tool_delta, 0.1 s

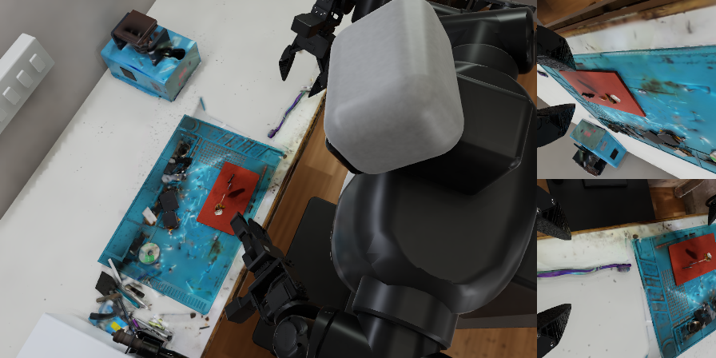R 73 879 597, -32 86 -40, -78 1 62, 79. L -58 910 254, -37 49 79, -65 -74 17, 40. Camera 959, 0 93 36, 100 0 0

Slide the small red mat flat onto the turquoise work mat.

R500500500500500500501 L499505489501500499521
